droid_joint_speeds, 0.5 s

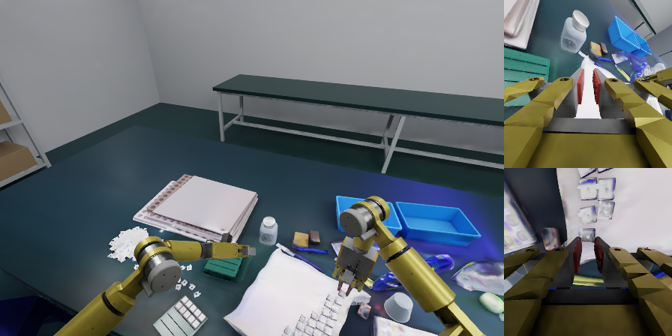R joints -64 98 -119 84 7 -110 69, 487 -298 58, 0 0 -100, 61 79 1, 19. L joints -104 -97 136 -97 -10 60 -38, 557 9 151, 47 -62 -63, -33 -78 53, 12. Torso joints 293. Base. Camera 55 2 809, 83 0 -55, 0 -100 0

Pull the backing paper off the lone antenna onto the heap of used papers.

[0.14, 0.03, 0.15, 0.02, 0.23, 0.01, 0.13, 0.94, -0.01, 0.02, 0.02, 0.00, 0.00, -0.01, -0.02, 0.82, 0.000, 0.000, 0.000, 0.000]
